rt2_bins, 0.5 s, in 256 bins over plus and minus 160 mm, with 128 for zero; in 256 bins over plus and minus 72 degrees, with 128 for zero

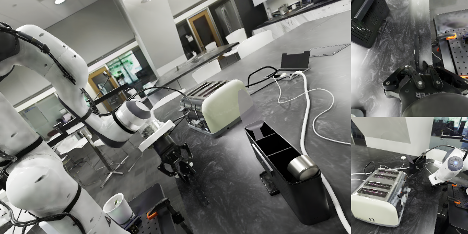R 330 34 23, 12 -58 -81, -98 3 -17, 40. Camera 311 -536 407, 13 94 -30, 84 -27 -47

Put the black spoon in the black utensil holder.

0 128 128 128 128 128 128 253
